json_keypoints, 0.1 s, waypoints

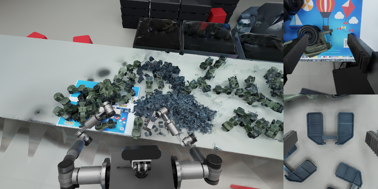R 443 -76 40, 12 23 -97, 89 -45 0, 76. L 480 210 176, 18 -2 -98, -17 -99 -1, 46. Camera -105 9 1384, 55 -3 -83, -4 -100 1
{"right": {"points": [428.6, -103.8, 155.8, 399.8, -54.1, 40.0, 485.7, -97.7, 40.0]}, "left": {"points": [458.1, 213.2, 293.9, 474.2, 177.9, 175.7, 485.3, 242.5, 176.1]}}

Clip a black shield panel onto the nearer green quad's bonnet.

{"right": {"points": [430.8, -99.2, 143.5, 401.0, -50.5, 27.4, 487.2, -94.0, 27.2]}, "left": {"points": [457.9, 212.9, 297.6, 474.7, 177.0, 179.9, 486.3, 240.2, 179.8]}}
